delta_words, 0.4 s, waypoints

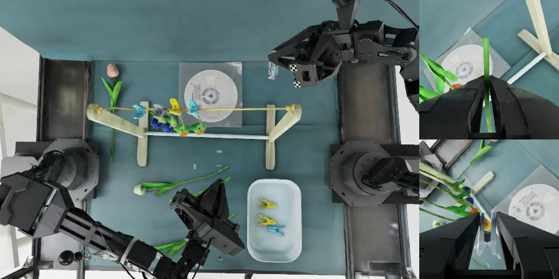R 109 531 215, -78 59 20, 53 46 71, 13. L -2 661 -36, 38 48 79, 76 32 -56, 1. Camera 975, -3 99 10, 100 3 0

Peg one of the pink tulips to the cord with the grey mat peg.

R left 58 up 62 near 64 tipaway 24 ccw 20 tipleft 9 close 3 L right 2 up 60 away 57 tipaway 17 ccw 11 tipright 19 close 1
